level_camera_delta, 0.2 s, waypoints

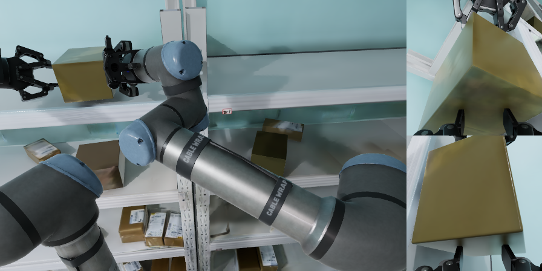R -251 251 707, -69 30 66, -7 -93 36, 48. L -399 253 688, 75 30 59, 10 83 -55, 47. Camera 696, -1 55 83, 100 2 0

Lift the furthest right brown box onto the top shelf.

R481505519500499500499 L485502519500500500499
